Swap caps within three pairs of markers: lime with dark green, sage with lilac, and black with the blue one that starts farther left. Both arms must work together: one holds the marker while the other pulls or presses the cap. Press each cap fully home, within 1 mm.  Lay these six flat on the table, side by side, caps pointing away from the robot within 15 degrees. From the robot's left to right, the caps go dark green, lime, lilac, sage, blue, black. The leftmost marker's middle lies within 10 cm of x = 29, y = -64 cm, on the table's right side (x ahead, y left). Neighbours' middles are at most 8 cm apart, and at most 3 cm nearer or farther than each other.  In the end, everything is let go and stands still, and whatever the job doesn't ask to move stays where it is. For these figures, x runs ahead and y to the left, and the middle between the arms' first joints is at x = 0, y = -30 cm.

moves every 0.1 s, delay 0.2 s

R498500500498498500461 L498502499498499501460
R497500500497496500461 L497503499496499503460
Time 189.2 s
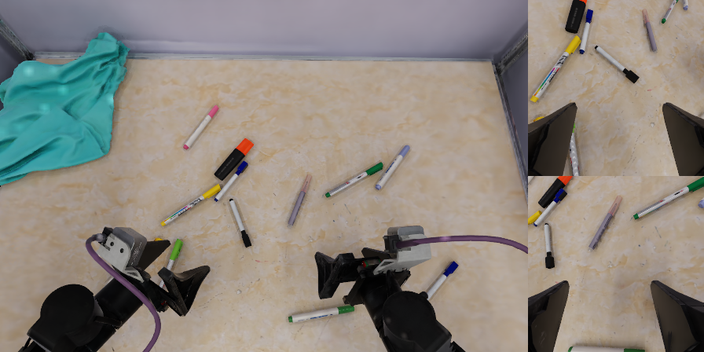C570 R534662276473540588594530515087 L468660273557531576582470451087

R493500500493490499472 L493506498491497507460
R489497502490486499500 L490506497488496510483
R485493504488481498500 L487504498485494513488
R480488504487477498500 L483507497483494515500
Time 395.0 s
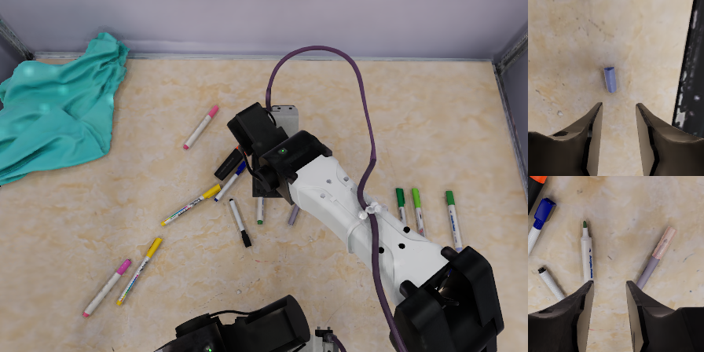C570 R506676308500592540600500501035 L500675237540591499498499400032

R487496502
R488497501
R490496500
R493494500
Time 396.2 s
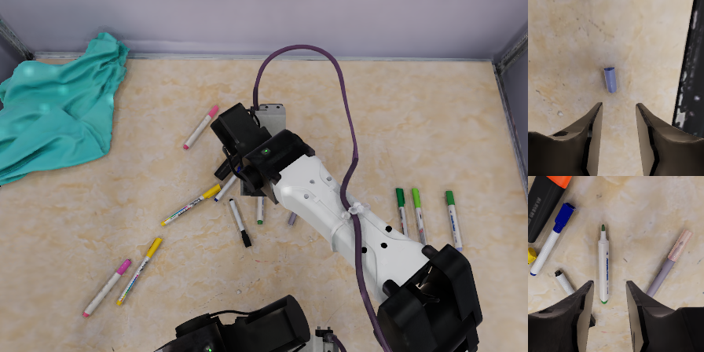C570 R500675309500591541600499500035 L500675237541591499498499400032

hold
hold
hold
R499504500 L500504502500498500500
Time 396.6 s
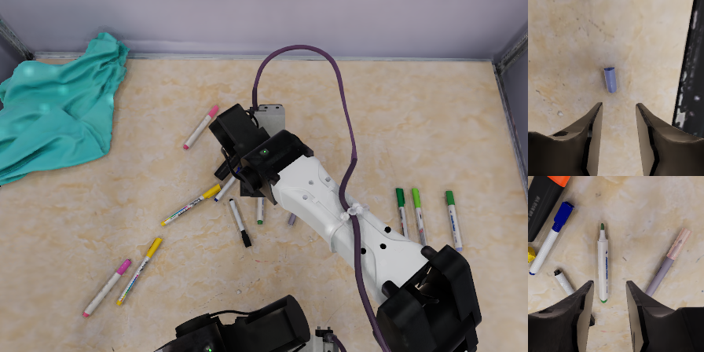C570 R501675309501591541600498500035 L500675237541591499498499400032

R498507499 L502507503500496500500
R496516497 L503515506500493500500
R494522496 L504522508500491500500
R494523495 L502522507500492501500
R495525495 L502520506500493501500
R496523496 L503516506500495500500
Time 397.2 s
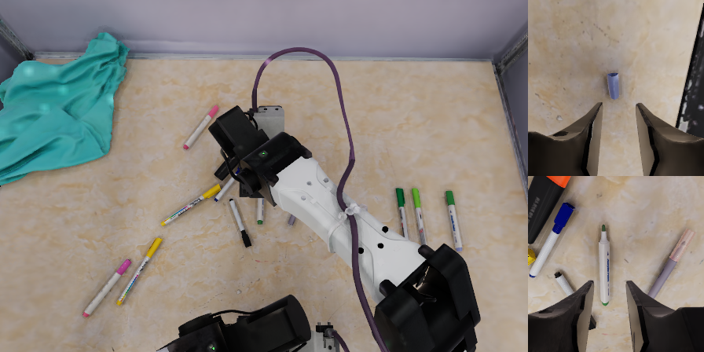C570 R500677309501591541600499500035 L501678238541591501503500400032

R497521498 L503514506500496499500
R498519498 L501514504500496500500
R498518498 L500514503500497500500
R499517497 L500513502
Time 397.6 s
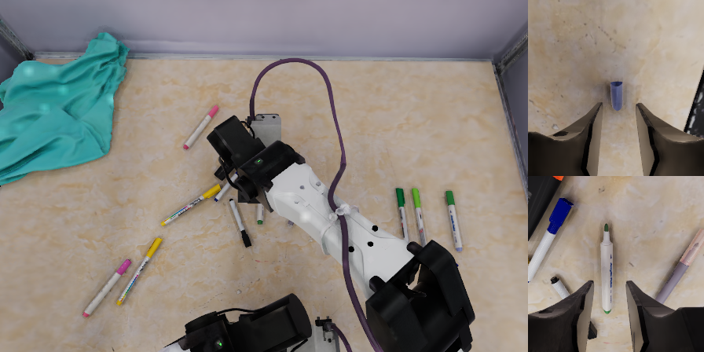C570 R499682308502591541600498500035 L502683239541591502507500400032

R499517497 L500513502
R499516497 L500512502
R499515497 L500510502
R500513497 L499508502
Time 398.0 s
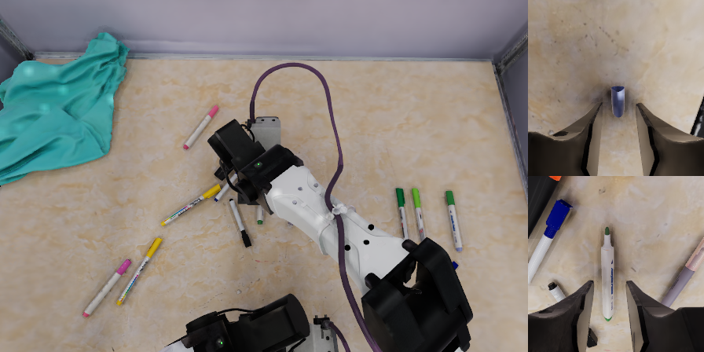C570 R499685308501591541600499500035 L502686239541591503508500400032

R500511496 L499506501
R500510496 L498505501
R500509496 L498505501
R500509496 L497506501
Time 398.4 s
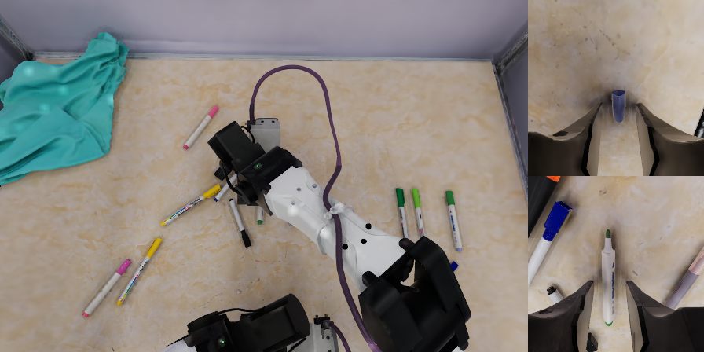C570 R499686308501591542600499500035 L503686239542591503508500400032

R500509496 L497505501
R500508496 L497505500
R500505498 L497505500
R501505497 L497505500
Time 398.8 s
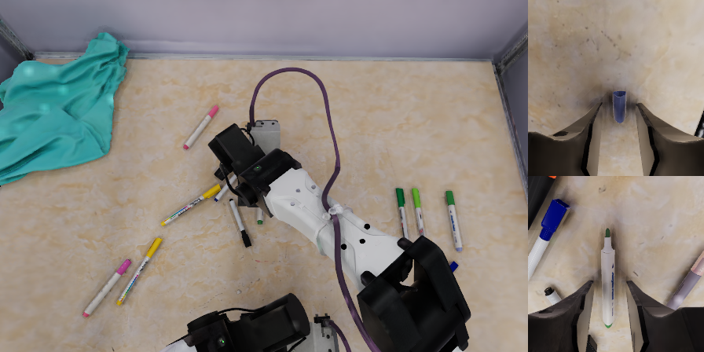C570 R499687308501591542600499500035 L503687239542591504509500400032

R501505497 L497505500
R502505497 L498505499
R502505496 L498505499
R502505496 L498505499
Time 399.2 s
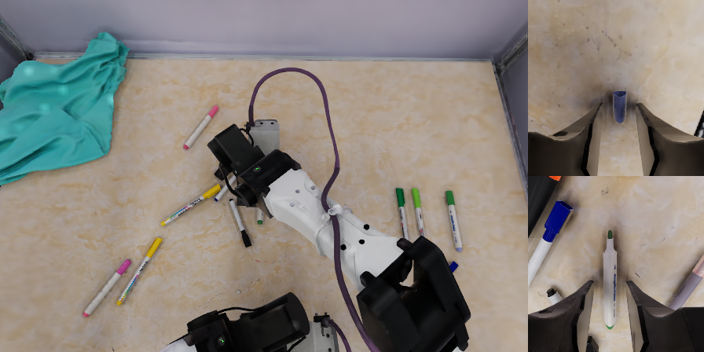C570 R498687308501590543600499500035 L503687240542590503509500400032

R502505496 L497505499
R502505496 L498505499
R502505496 L498505499
R502505496 L498505499
R502504496498500499465 L498505499499500502468
R502504496498500499465 L498505499499500502468
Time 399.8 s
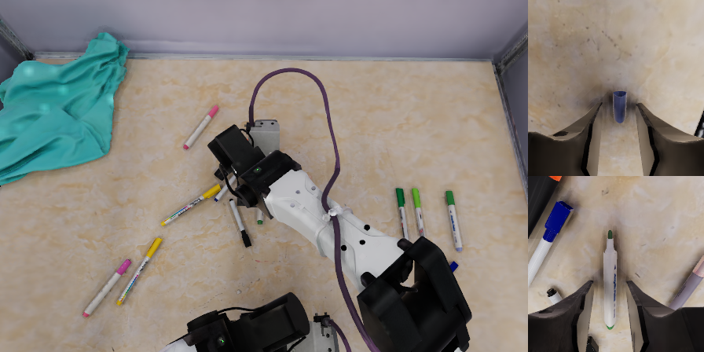C570 R498687308501590543600499500035 L503687240542590503509500400032

R502503496498500499477 L497504499499500502480
R501503496497500499489 L496504499500500503490
R501502496497500499489 L496505499500500503490
R501503496497500499489 L496504499500500503490
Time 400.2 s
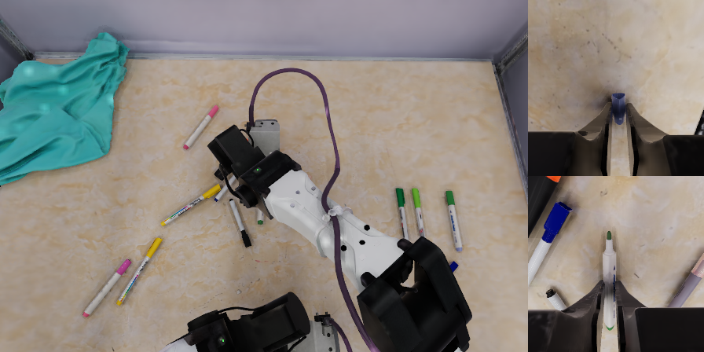C570 R499687308501590543600499500012 L503686240543590503509499400011

R501502496 L496503499
R501500496 L496501499
R501494496 L496494499
R501487496 L496486499
R501473496 L496471500
R500459497498499500490 L496457501501501502490
R499448496500495503490 L500446508505504500490
R500443494501491506490 L501439514510506497490
R503447486501484509490 L500443523516510497490
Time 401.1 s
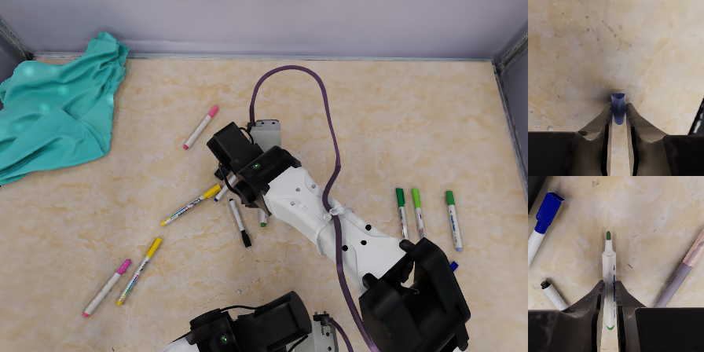C570 R500684307504592540600496500012 L501684239538593503510499401011

R506446482502479512490 L497451529521513497490
R509452480502475514490 L495462534524515497490
R505459484503473516490 L496468537526516497490
R504467488503472517490 L497471538527516495490
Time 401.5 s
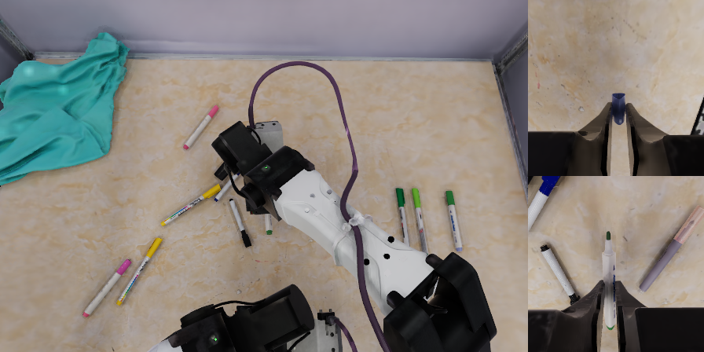C570 R502679301499593536600498509012 L501675244538592509504508400011

R504472488502471517490 L498474538528517494490
R503473487502470517490 L500475539529517493490
R502472487502470518490 L503474541529517491490
R502471486502470518490 L506472542530518489490
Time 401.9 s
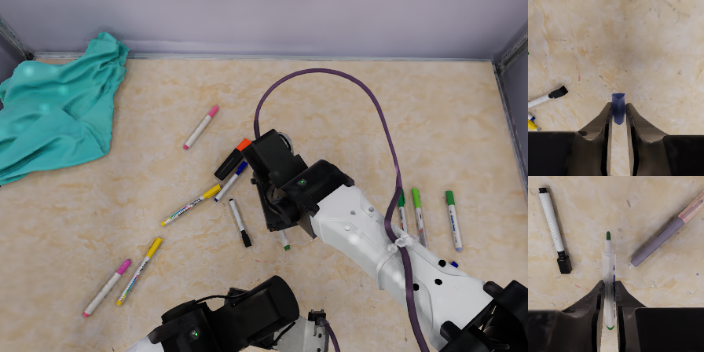C570 R507675291481594527594510533012 L497674255539589523490529405011

R502472485502470518490 L508471543530518488490
R502473483501470518490 L510470542531518487490
R503475481500469517490 L512469542531518486490
R504477480499470516490 L514469539530518485490
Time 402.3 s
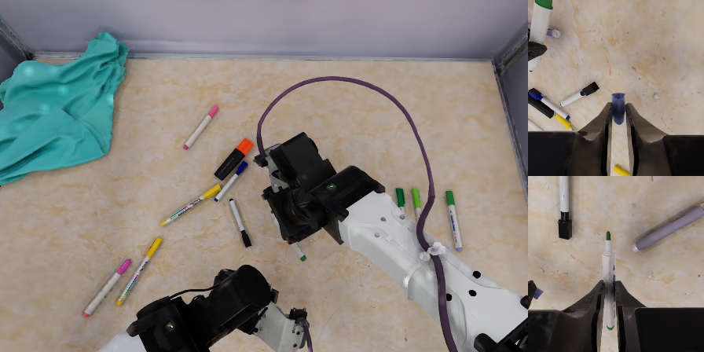C570 R510674285466593515582522553012 L493675265546582535478548415011

R506479479498472514490 L517468535528518484490
R505480480498476513490 L521467528524516484490
R504481482498480512490 L524468520520514486490
R503482484499483511490 L526471513516512488490
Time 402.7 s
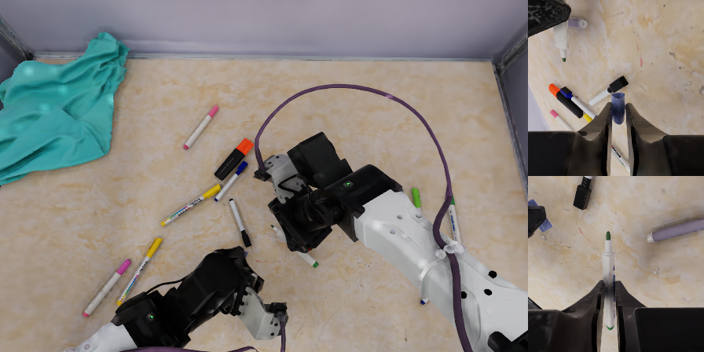C570 R512674280455589501565532569012 L490677275555571545473566430011

R503482486499485510490 L524476509512510490490
R503483488499486509490 L520479506510509492490
R502483490499488509490 L517480505509507492490
R502484491499489509490 L517480502507506493490
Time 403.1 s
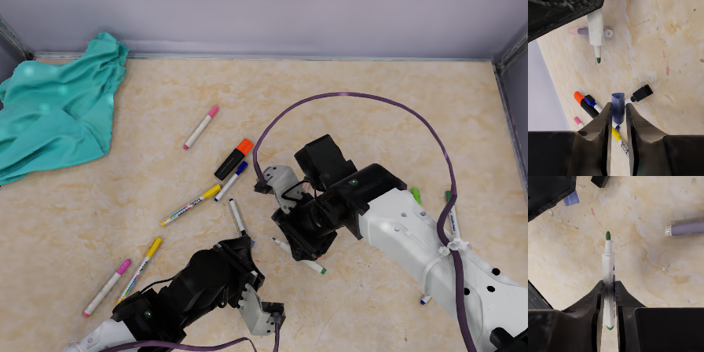C570 R514674275452587491553537576012 L493675279562561548472575440011

R502485491499490509490 L518481500506505494490
R501486493499492508490 L518481500505505494490
R500486495499494507490 L517481499505505495490
R499486496499496507490 L515480500505504495490
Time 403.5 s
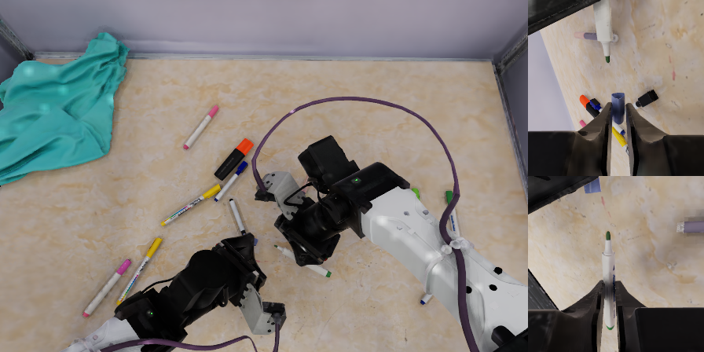C570 R515673273451586485545540580012 L495675280564559549472577443011

R498487498499497507490 L515479500505504495490
R498487499500498507490 L515479500504504495490
R498487499500498506490 L515479500504504495490
R498488500500499505490 L514480500504504495490
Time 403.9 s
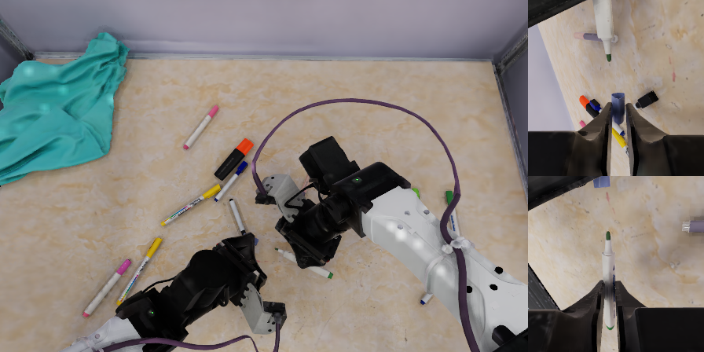C570 R516673272451585483542541581012 L495675280564559549472578443011

R497489500500499504490 L512480502504503495490
R497489501501499503490 L510482503503502495490
R498491503502500502490 L506485502503501496490
R498491505503500502490 L503490501502501497490
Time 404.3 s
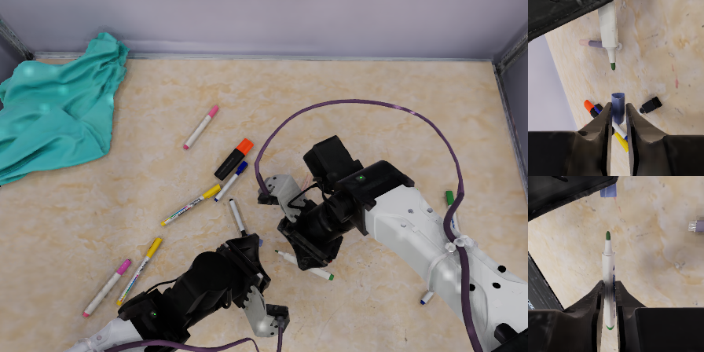C570 R516672271448583480540544580012 L497673280567557548472579445011

R498492506503500501490 L501495500
R498495505
R499498503 L498503499
L498503500
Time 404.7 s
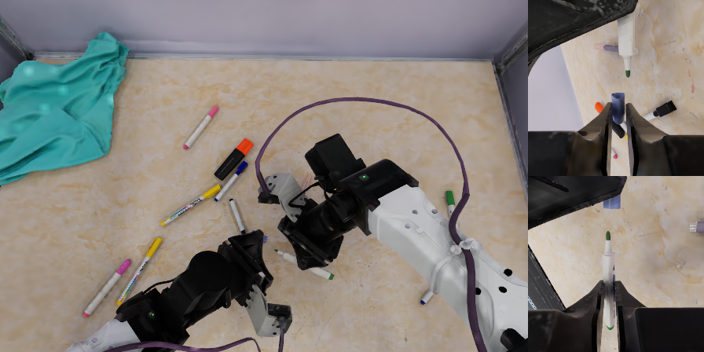C570 R515670271447582481539544581012 L499669281569553549474581448011

R501502500 L498503500
R500502500 L498503500
R500502500 L498503500
R501502500 L498503500
L498503499
L498503499
L498503499
L498503499
L499503499
L500503498
L502503497499499500490
L504503496
L506503495499498498490
L506503496499497498490
L505504498498496498490
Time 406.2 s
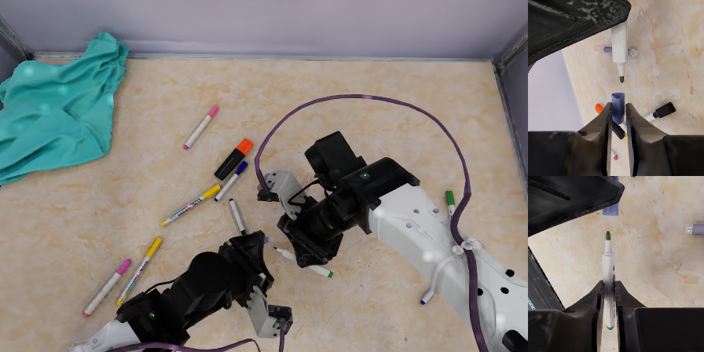C570 R515670272446582482539543581012 L500669280570553548474581448011

L503506499498496498490
L501507500498496499490
L500507501498496500490
L499508500498496501490
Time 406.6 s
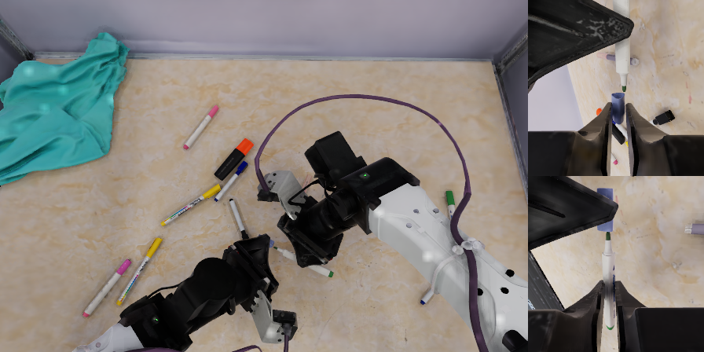C570 R515670272447583482539543581012 L502668278572551548476582448011

L498508500498497501490
L498508501499497501490
L498507501499497501490
L499505501
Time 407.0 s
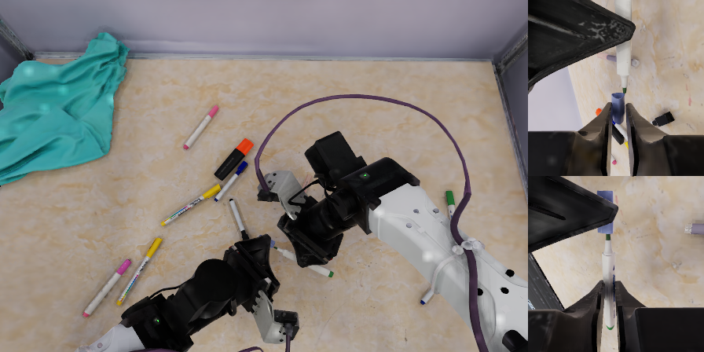C570 R515670272447583482539543581012 L502669278571551548477582447011

L499503500
hold
hold
hold
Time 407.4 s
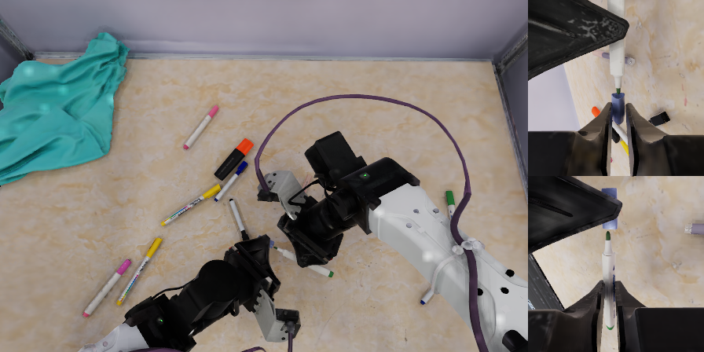C570 R515670272447583482539543581012 L502670279570552549478581446011

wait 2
L500501498
L501501497500501500490
L503501495500502500490
L506500493500503500490
L505499494
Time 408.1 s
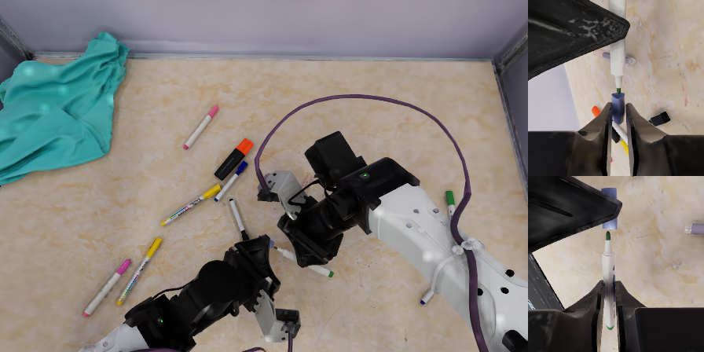C570 R515670272447583482539543581012 L502670278570552550478581446011

L505499495
L504499497
L503499498
L502499498
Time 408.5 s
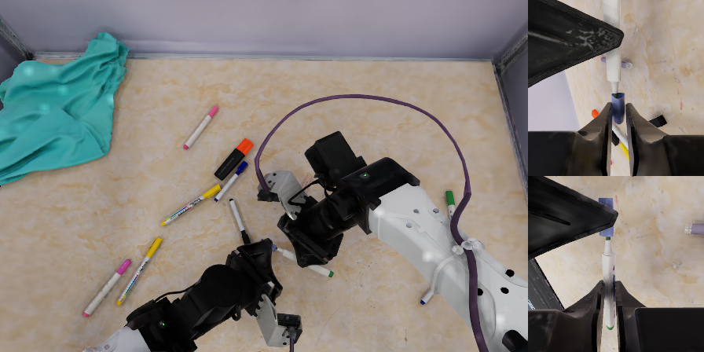C570 R515670272447583482539543581012 L503670277571552548477581447011

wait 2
L504500499
L506500500499499499490
R499500500501501501490 L510499499499500498490
R499500500 L513498498498500497490
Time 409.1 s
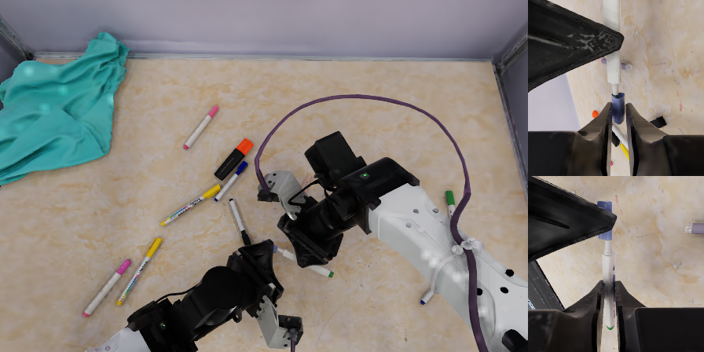C570 R515670272447583482539543581012 L504670276571552548477582447011

L513497498498501497490
R498498501502501503490 L515495498499502497490
R497496503503501504490 L516493498499503496490
R496496504503502505490 L518492498499504495490
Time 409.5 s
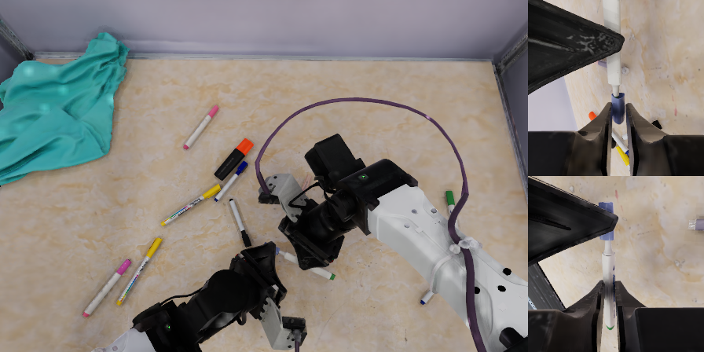C570 R516671271448583481540544581012 L505672276570552549477581446011

R496494504503502504490 L516491498500504495490
R497493503502502504490 L515491498500505496490
R497493502502501504490 L516492497499505496490
R496495502502501503490 L515493496499505496490
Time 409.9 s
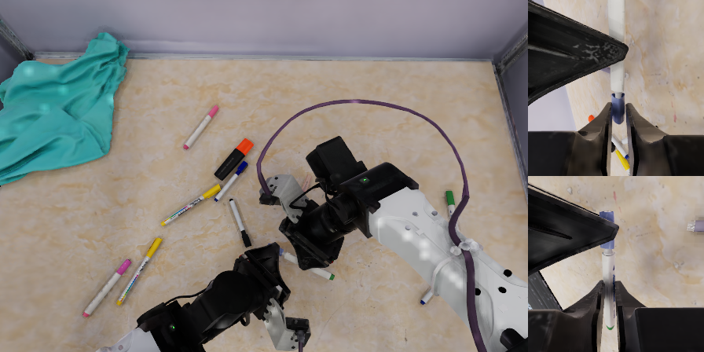C570 R516672271447583482540543581012 L506672275571551548478581446011

R496496501501500503490 L514494496499505497490
R495497501 L513496495498505497490
R496498502 L513496495498505497490
R496498501 L513496495498505498490
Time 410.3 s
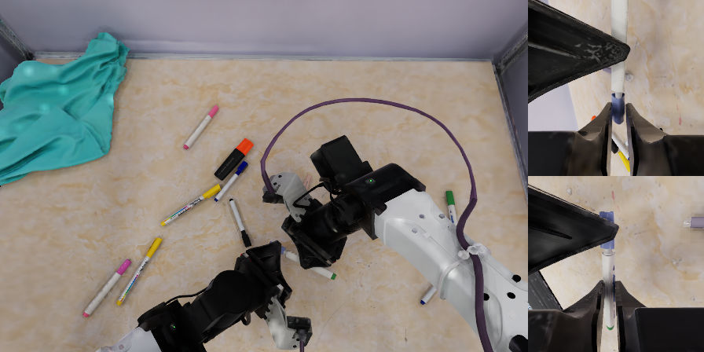C570 R517671272446583484541542581012 L507671276572550549479582447011

R496498501 L513496495498505497490
R495498501 L512496495498505498490
R495498501 L510497494498505498490
R495498500 L510497494498505498490
R495498500 L509497493499505497490
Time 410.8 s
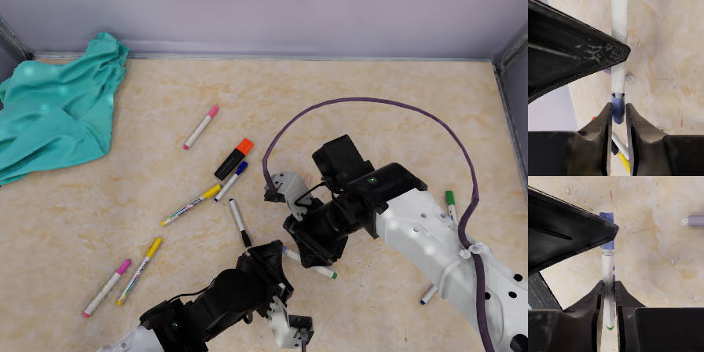C570 R517671272446583484541542581012 L508671276572550549479582446011

R495498500 L509497494499505497490
R495498500 L508497494499505497490
R495498500 L507497495499504497490
R496498501 L505497497500502498490
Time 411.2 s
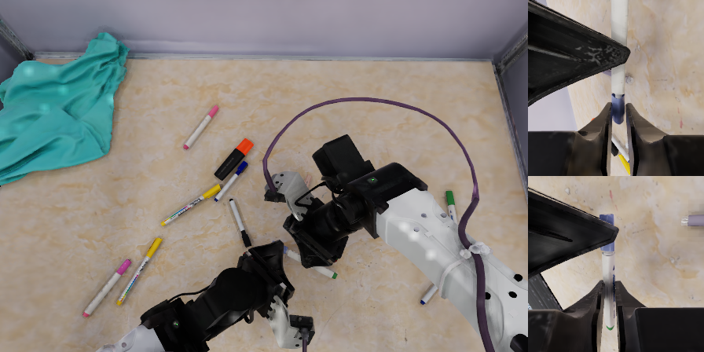C570 R517671272446583484541543580012 L508671276572550547479581446011

R496498500 L505497497
R496498501 L505497497
R496498501 L505497497
R496498501 L505497497
R496498501 L505497497
R496498501 L505497497
R496498501 L505497497
R496498501 L504497497
R496498501 L505497497
R496498501 L502497498501501500490
R496498501500499500490 L499497499501499501490
R496498501500498499490 L496497501501497502490
R496498501 L493498502502495503490
R496498501 L493498502502495503522
R496498501 L492498501502496503522
R496499501 L492498502502496503519
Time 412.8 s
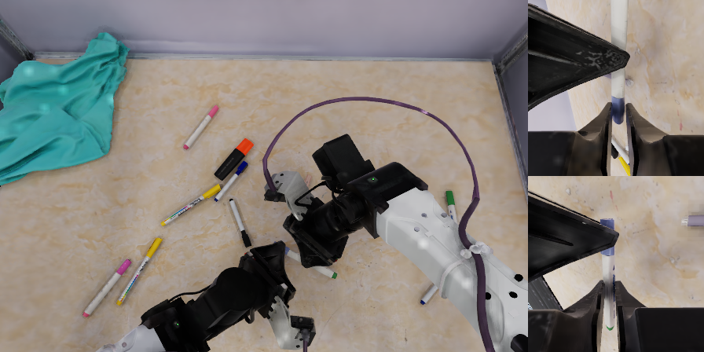C570 R517670272446583484541543580012 L509671276573550547479581446012

R512508498497501492490 L483500511503492504500
R511509498496501493490 L484499511503492504500
R511509498497501493490 L484499511503492504500
R511509498498501494490 L485499511503492504500
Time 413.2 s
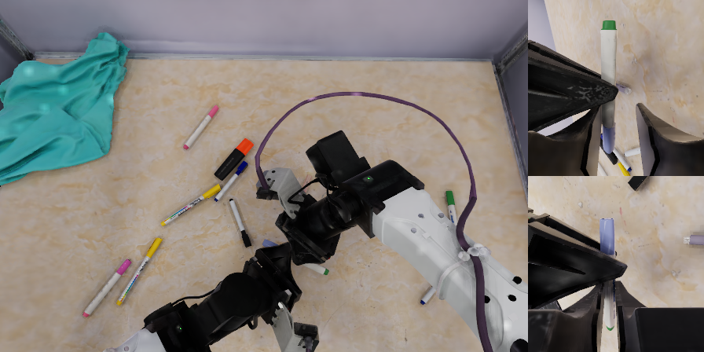C570 R513668273442580484536543583012 L511670273575550544478581445032

R511507498499501494490 L485498511503493503500
R511506498499501494490 L486498511503493503500
R511506498499501494490 L482495507503493503500
R510506498498501495490 L480493502503494502500
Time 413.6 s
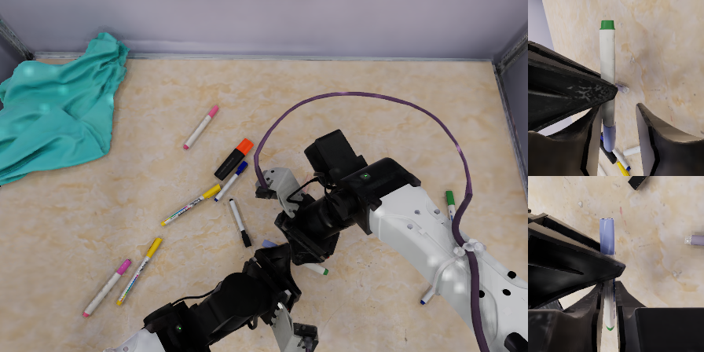C570 R513668273443580483537544582012 L511670273574551543477580445032

R509505497498501496490 L478493498503495502500
R507504496498501497490 L476496495501496503500
R510502498499503498490 L479503499499494504490
R514500501500505498490 L482508504497492506489
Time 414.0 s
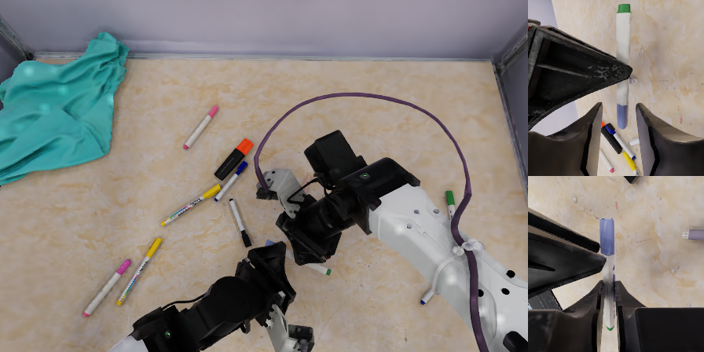C570 R514669273445582483538543582012 L508666273574549547479582447032

R527498505503512498490 L481513511493487507492
R539495509505517497490 L480514516489482508500
R533492508506515498490 L484508517491483505500
R532487515509517499490 L483506521490481504500
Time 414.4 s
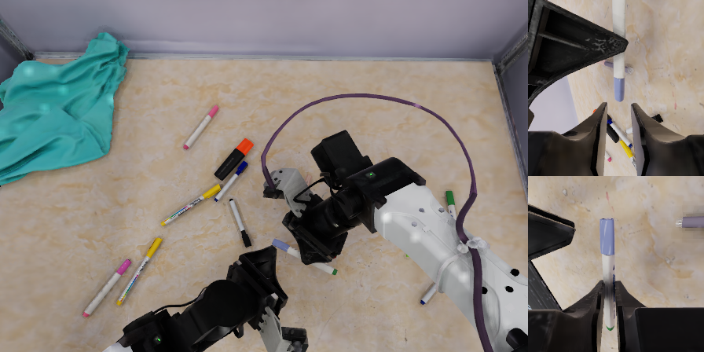C570 R519671273448584485544542580012 L504666272570553548479579443022

R532490517510518499490 L479512521488479506500
R530495513507517498490 L480514520488481506500
R536495515508519497490 L480514521487479506500
R537495518509519497490 L478516519485478506500
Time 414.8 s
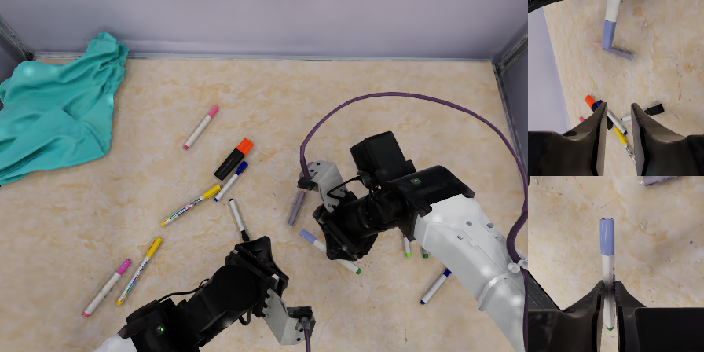C570 R530669276449586498557536573012 L502664276562558553486574434022

R533496514508517497490 L479516517486480506500
R536495516509519496490 L478515518486479505500
R537496517509520496490 L477517518485479505500
R532497515508518497490 L479517516487481505500
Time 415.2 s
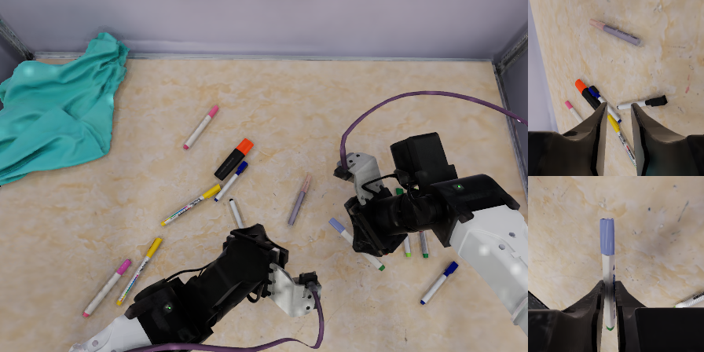C570 R541668279453588509570531565012 L500663281553565554495567426022

R537497517508519496490 L479516517486480504500
R538497519509520495490 L478516516486479504500
R534497516508517495490 L480514515487481503500
R537497517508519494490 L479514516487480502500
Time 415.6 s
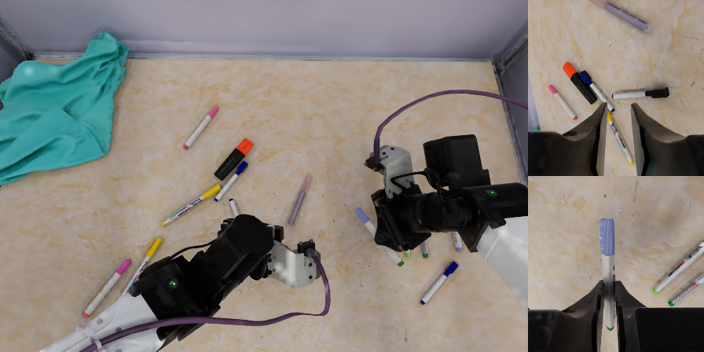C570 R552668283461590521582523552012 L496664286543572554507556418022

R539497518508520494490 L478515515486479502500
R535498516508518495490 L481515514487481502500
R538501517508519494490 L481515514486480501500
R539503518508520493490 L481516513485480500500
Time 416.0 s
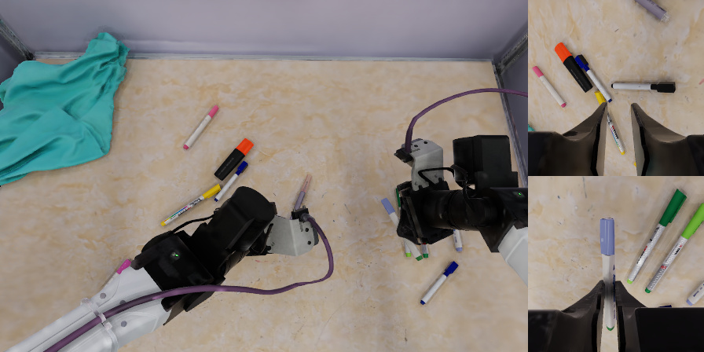C570 R564669287471591530591516538012 L492663291536578552522547415022

R536503517508518494490 L483515512486482500500
R538509518507519493490 L482516513486482499500
R539516518506519493490 L483517511485482498500
R535518517505518494490 L485517509486483498500
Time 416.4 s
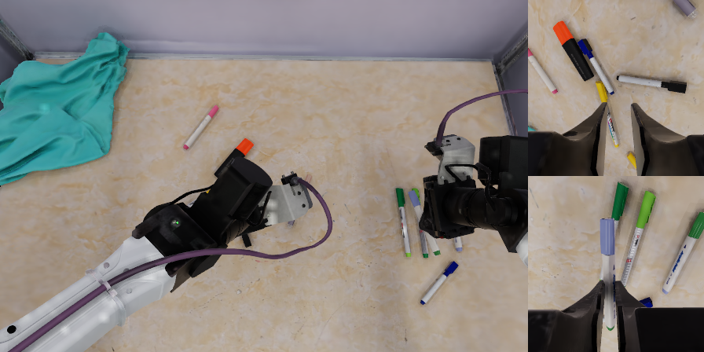C570 R574670290483591537597509522012 L489663296529582550537538416022

R532526515505516494490 L484518512485481496500
R528530514505515495490 L483520513484479495500
R519531512505511496490 L482523516483477493500
R514529512505508497490 L481525517483475492500
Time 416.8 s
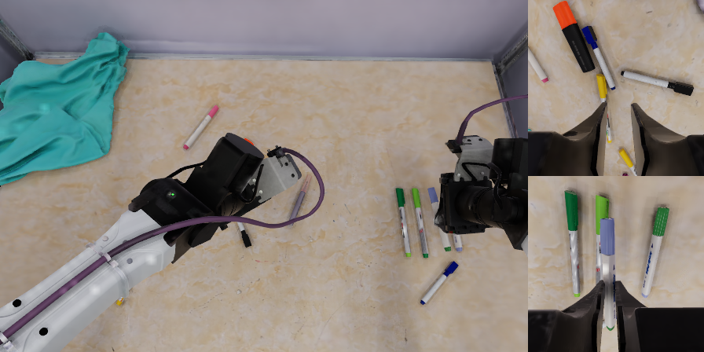C570 R584676293493591540600503508012 L485664300525586545552527419022

R508523511506505498490 L482530515483476492500
R506518511507504498490 L484532514483477491500
R505512510506504499490 L488530510486481492500
R505508509506503499490 L490527507488485494500
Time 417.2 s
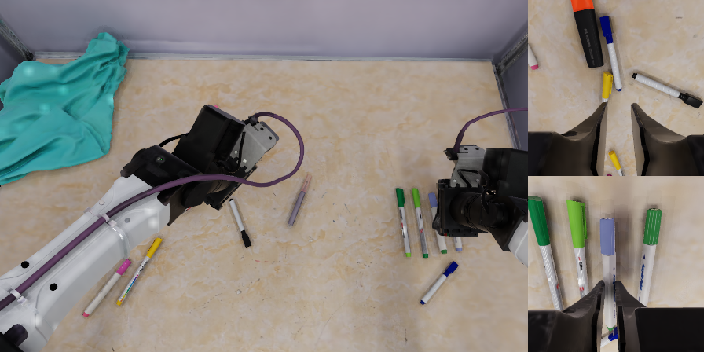C570 R586685294498592540600501503012 L480668306523589540571513431022

R505505508505503499490 L495520503492490496500
R504504505504503499490 L498514502495494498500
R504503504503503500490 L498512501496496499500
R504503503503503500490 L498512501497497500500
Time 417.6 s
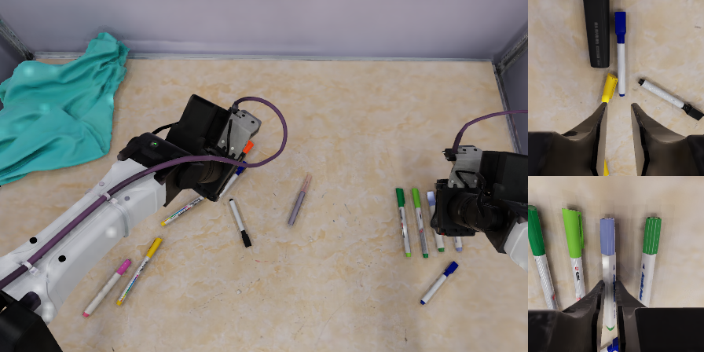C570 R587687295498591542600501503012 L478672308524590535580502440022

R504502503503503500518 L497512502497498501500
R503500502502503500518 L497512502497498501500
R502497501501502500517 L497511502497499501500
R501494501 L497508501
